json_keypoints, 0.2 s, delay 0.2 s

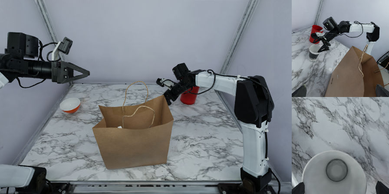R 445 -117 122, 34 48 -81, 83 -55 2, 93. L 258 217 389, 22 -95 -23, -84 -31 46, 93. Camera -176 7 647, 77 -1 -64, 0 -100 2
{"right": {"points": [405.1, -174.3, 219.7, 398.2, -85.5, 121.4, 492.5, -147.9, 123.6]}, "left": {"points": [230.7, 330.4, 416.3, 210.2, 199.3, 414.9, 304.8, 233.9, 363.3]}}

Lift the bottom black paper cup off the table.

{"right": {"points": [407.8, -167.2, 207.9, 395.8, -78.5, 109.7, 492.5, -138.7, 109.6]}, "left": {"points": [247.4, 335.9, 407.3, 228.9, 204.8, 417.6, 318.5, 236.7, 354.9]}}
